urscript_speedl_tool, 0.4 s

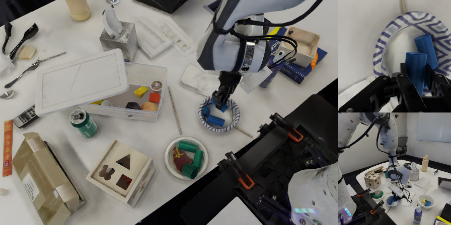R 191 763 426, -5 96 -28, -68 -24 -70, 29. Camera 830, 0 89 46, 100 0 0

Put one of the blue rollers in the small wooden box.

speedl(in_tool([-0.023, -0.158, -0.143, 0.00, -0.16, -0.12]), a=5)
rq_move(254)
